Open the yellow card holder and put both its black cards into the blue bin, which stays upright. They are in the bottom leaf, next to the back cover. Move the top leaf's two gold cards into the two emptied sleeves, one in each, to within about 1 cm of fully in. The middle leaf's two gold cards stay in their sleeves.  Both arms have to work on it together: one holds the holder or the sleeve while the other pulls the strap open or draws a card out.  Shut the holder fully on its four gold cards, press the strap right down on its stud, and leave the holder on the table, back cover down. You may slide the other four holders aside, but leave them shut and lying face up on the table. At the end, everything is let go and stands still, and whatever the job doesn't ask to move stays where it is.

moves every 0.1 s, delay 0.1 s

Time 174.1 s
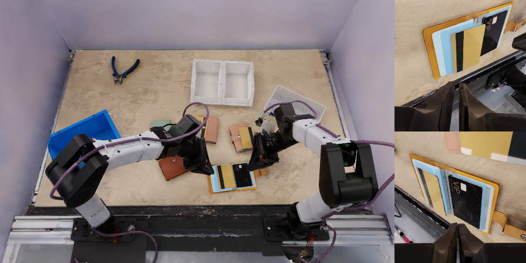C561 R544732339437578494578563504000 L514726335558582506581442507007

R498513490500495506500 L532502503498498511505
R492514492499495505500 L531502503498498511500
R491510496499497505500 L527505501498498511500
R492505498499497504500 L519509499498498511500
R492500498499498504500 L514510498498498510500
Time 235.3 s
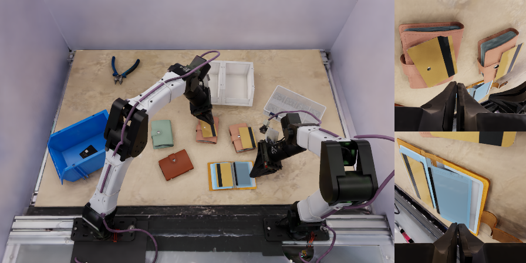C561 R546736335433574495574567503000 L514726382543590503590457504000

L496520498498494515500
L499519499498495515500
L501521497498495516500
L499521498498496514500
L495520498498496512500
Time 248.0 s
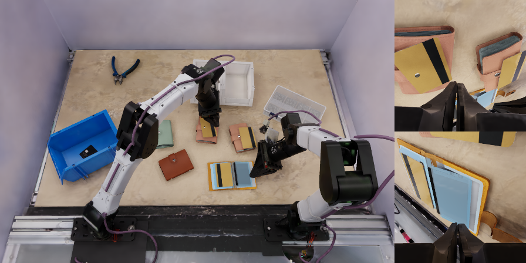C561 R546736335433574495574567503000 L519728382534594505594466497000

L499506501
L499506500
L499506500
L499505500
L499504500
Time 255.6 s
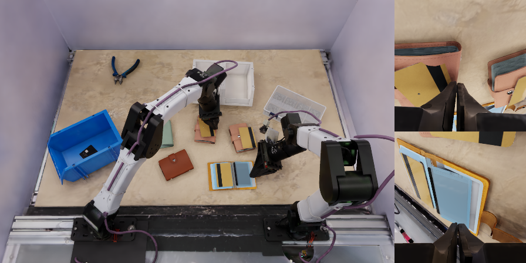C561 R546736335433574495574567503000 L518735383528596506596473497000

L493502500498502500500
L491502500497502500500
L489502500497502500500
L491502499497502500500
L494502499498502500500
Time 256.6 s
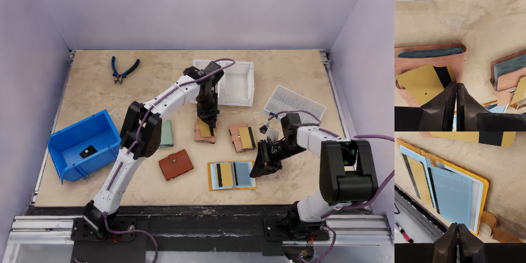C561 R546736335433574495574567503000 L517735384528596505596472495000

L497502498
L497502498
L498502499
L498503498
L499502498
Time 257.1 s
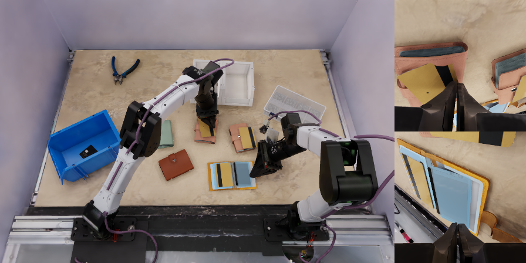C561 R546736335433574495574567503000 L516735384528596504596472495000

L499502498
L500502499
L500502499
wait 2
L503501499
L506500499501500499500
L506500499
L509500499
L511500500502499498500
L511500501
L510500501
L509500501
L509501500503499501500
L509502500504499502500
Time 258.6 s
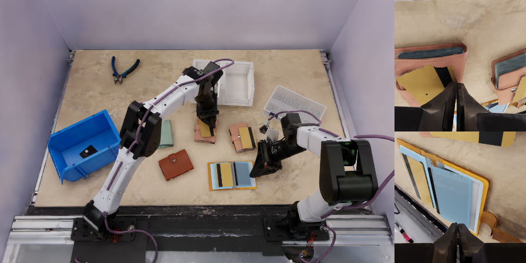C561 R546736335433574495574567503000 L516735384529596504596471495000

L509503500505499504500
L508504500506499505500
L505504501505498505500
L503503502504498504500
L501502503503498502500
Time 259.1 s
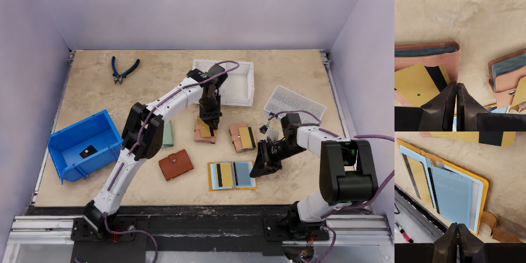C561 R546736335433574495574567503000 L518736383526596507596474493000

L502502503502498501500
L502502503502498501500
L502502503502498501500
L502502503502498501500
L502502503
L502501502
L502501502
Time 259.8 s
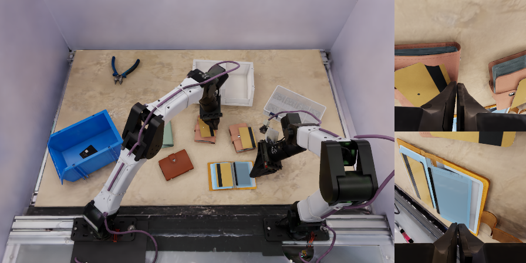C561 R546736335433574495574567503000 L518736383525596508597475494000

L502501502
L500501502501500500500
L499500502499500499500
L497500502
L496500502498500498500
L494500503497500498500
L493500502497501498500
L493500501497501498500
L491500502496501498500
L489500502496501499500
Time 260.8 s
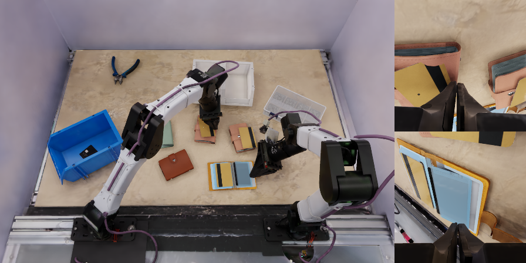C561 R546736335433574495574567503000 L518736383526596507596474495000

L488500502496501499500
L489500501496501499500
L491500499497502499500
L492501498497502500500
L492501498497502500500
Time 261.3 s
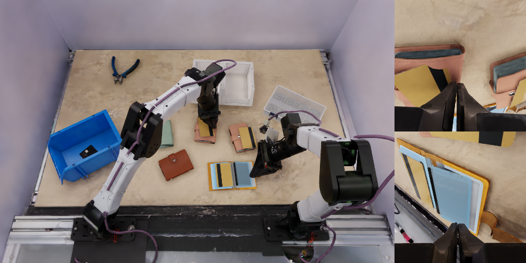C561 R546736335433574495574567503000 L517736384527596507596473497000

L492500498497502500500
L492500498497502500500
L493501498498502501500
L495501498
L497501498
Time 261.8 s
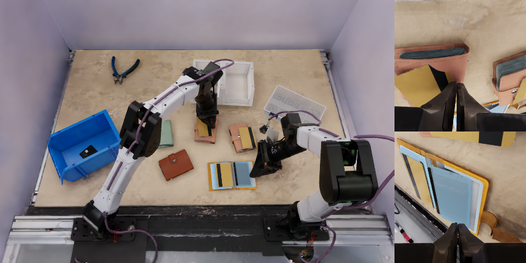C561 R546736335433574495574567503000 L516735384528596504596472495000

hold
hold
L498500500499499500500
L497500501
L495500501498499500500
L494500502
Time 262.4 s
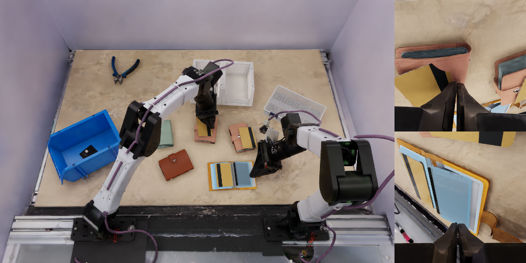C561 R546736335433574495574567503000 L515735384528596503596472495000

L493500502498500499500
L494500503
L496499503
L498498502499500498500
L498498502
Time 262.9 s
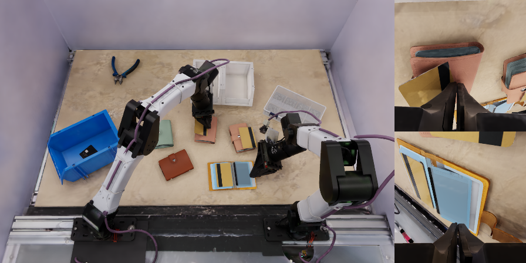C561 R546736335433574495574567503000 L512736384527596501596473496000

L497498502498500498500
L498498502
L499498502
L501499503
L503499503
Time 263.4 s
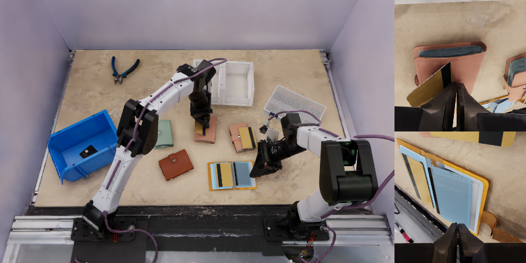C561 R546736335433574495574567503000 L511736384528596499596472496000

L503499503
L503499503
L503499503
L503499503
L503499503
L503499503
L502499502
L502499502
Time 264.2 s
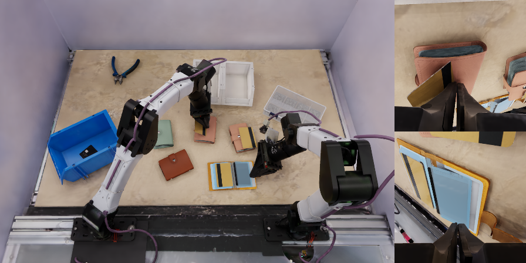C561 R546736335433574495574567503000 L511735384528596499596472496000

hold
hold
hold
hold
hold
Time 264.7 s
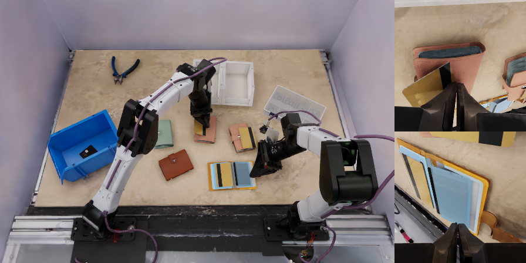C561 R546736335433574495574567503000 L511735384528596499596472496000

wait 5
L503500500
L505500500502500500500
L507500499
L508501498
L507502499503499501500
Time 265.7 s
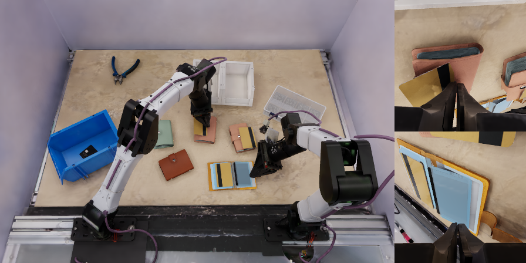C561 R546736335433574495574567503000 L511735385529596499596471496000

L506502500503499502500
L505502499503499502500
L504502498503500503500
L504502498503500502500
L503502498502500502500
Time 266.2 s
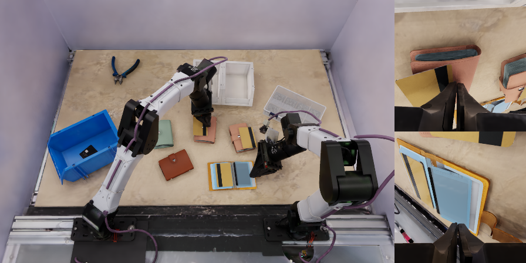C561 R546736335433574495574567503000 L512735385529596501596471496000

L503502498
L500502497
L499501498
L498501498
L498500498
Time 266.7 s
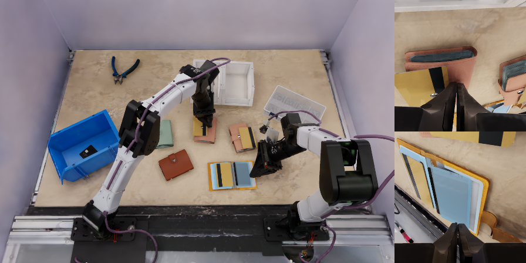C561 R546736335433574495574567503000 L513736385528596503596472496000

L498500498
L498500498
L498500499
L498500499
L498500499
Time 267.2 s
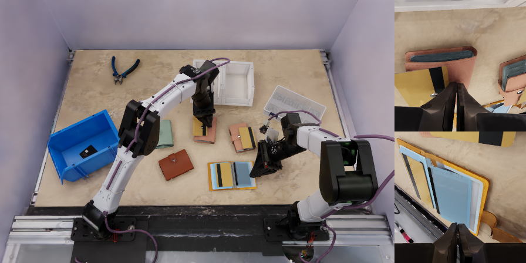C561 R546736335433574495574567503000 L513736385528596503596472496000

L498500499
L498500499
L498500499
L498500499
hold
L498500500
L496500500
L495500501
L494500500499500501500
L494500499
L493500499
L492500499
L491500499498501501500
L491500499
L491500500
L491500500
L492500500
L493500500
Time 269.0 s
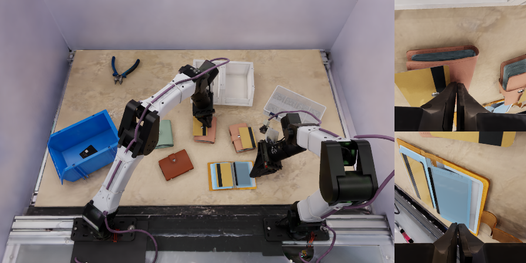C561 R546736335433574495574567503000 L513736385528596502596472496000

L493500501
L496500502
L499500502
L501500502
L502500502
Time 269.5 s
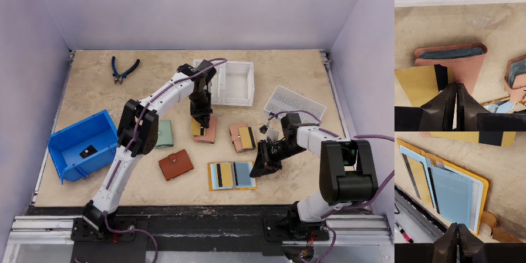C561 R546736335433574495574567503000 L510736384527596500596473496000

L502500502
L502500502
L502499502
L501500501
L504497500499504500500
L507495499497509500500
L507486500498509498500
L505482497497507496500
L495480490495503492514
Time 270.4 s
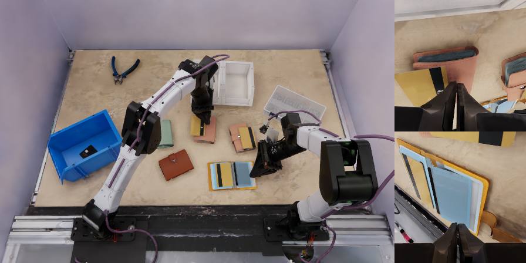C561 R546736335433574495574567503000 L511733387527596500596474490000

L490476493495501487506
L480475498497498479506
L477467506500496472500
L478466511504495467505
L483467516506496464505
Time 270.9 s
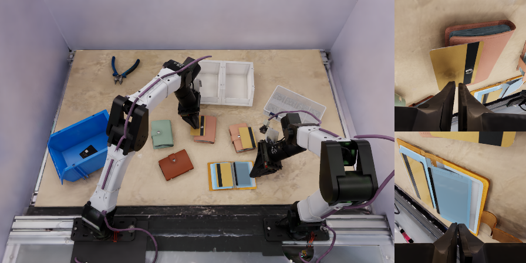C561 R546736335433574495574567503000 L499731382535593490593464497004

L489481514506499465508
L495490510506502467505
L500494508506503471500
L505493506506504474500
L509489507507504477500
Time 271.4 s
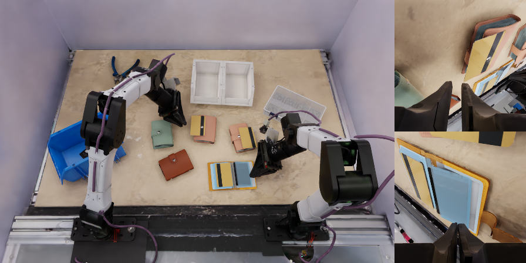C561 R546736335433574495574567503000 L488732384561579493579439503011

L510488507507503480500
L510489505506503483500
L510491503504502486500
L510492503504502487500
L510494503503502488500
